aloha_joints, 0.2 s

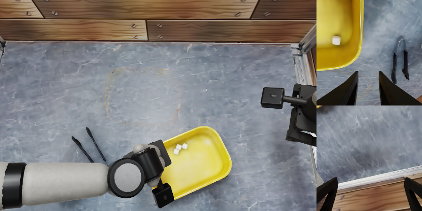R joints -74 66 -78 -97 11 35 -63, 423 -333 207, -1 0 -100, 96 -27 -1, 89. L joints -69 33 -93 -117 -36 22 -82, 323 46 126, 7 29 -95, -47 85 22, 27. Camera 254 -24 777, 33 4 -94, 4 -100 -3
[-1.209, 0.572, -1.629, -2.035, -0.621, 0.385, -1.432, 0.30, -1.288, 1.159, -1.358, -1.695, 0.198, 0.605, -1.105, 0.99]

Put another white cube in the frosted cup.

[-1.209, 0.474, -1.633, -1.955, -0.600, 0.389, -1.434, 0.32, -1.288, 1.159, -1.358, -1.695, 0.198, 0.605, -1.105, 0.99]
